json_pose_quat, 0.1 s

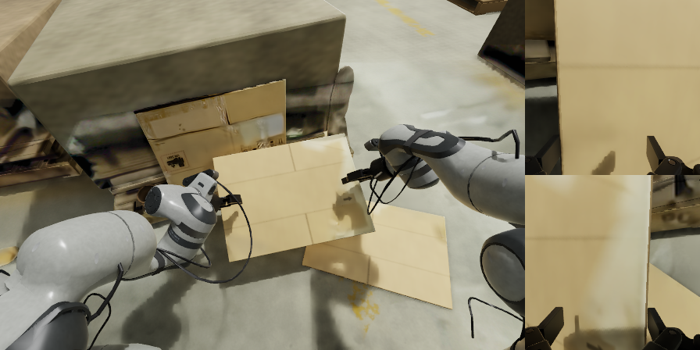R 612 -232 234, 26 58 -77, 43 -79 -44, 88. L 509 206 231, 51 -37 -78, 1 -90 43, 88. Camera -15 7 1012, 64 9 -76, 5 -100 -7
{"right": {"position": [0.612, -0.232, 0.234], "rotation": [0.274, -0.926, -0.175, -0.194], "gripper": 0.088}, "left": {"position": [0.509, 0.206, 0.231], "rotation": [0.211, 0.941, 0.060, 0.256], "gripper": 0.088}}

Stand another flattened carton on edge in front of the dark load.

{"right": {"position": [0.618, -0.188, 0.251], "rotation": [0.289, -0.911, -0.189, -0.227]}, "left": {"position": [0.515, 0.225, 0.249], "rotation": [0.220, 0.930, 0.045, 0.290]}}
